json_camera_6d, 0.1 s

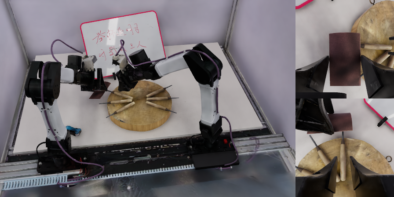R -124 -57 1407, -75 16 64, 41 -65 64, 28. L -231 -49 1438, 50 3 87, 87 -1 -50, 66. Camera 1041, 0 -72 -69
{"right": {"position": [-0.124, -0.057, 1.407], "rotation": [-0.519, -0.743, -0.423, 0.407, -0.650, 0.642], "gripper": 0.028}, "left": {"position": [-0.231, -0.049, 1.438], "rotation": [0.006, -1.000, 0.027, 0.866, -0.008, -0.499], "gripper": 0.066}}

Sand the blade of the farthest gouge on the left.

{"right": {"position": [-0.122, -0.048, 1.402], "rotation": [-0.557, -0.715, -0.421, 0.348, -0.662, 0.664], "gripper": 0.028}, "left": {"position": [-0.232, -0.052, 1.433], "rotation": [0.006, -1.000, 0.029, 0.865, -0.010, -0.502], "gripper": 0.046}}
